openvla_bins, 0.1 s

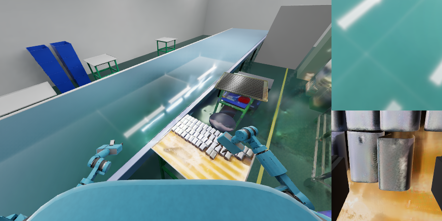R 410 284 846, -18 57 80, 71 64 -30, 49. L -393 276 909, 1 -1 100, 100 -3 -1, 72. Base. Camera 905, -3 -73 -68

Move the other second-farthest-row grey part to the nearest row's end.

162 134 133 128 128 128 170 128 128 128 128 128 128 255 128 128 128
